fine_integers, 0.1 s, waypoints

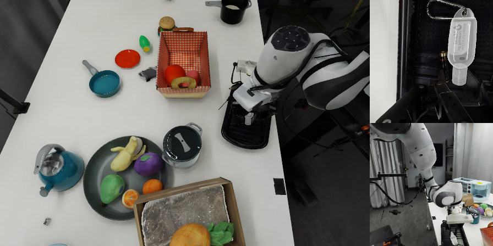R 500 -100 26, 1 1 -100, -82 57 0, 36. Camera 838 122 677, -19 -41 -89, -90 43 0
50022,-9962,2626,-14491,27766,45,3554

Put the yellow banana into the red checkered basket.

49330,-9849,2990,-14581,27827,21,3613
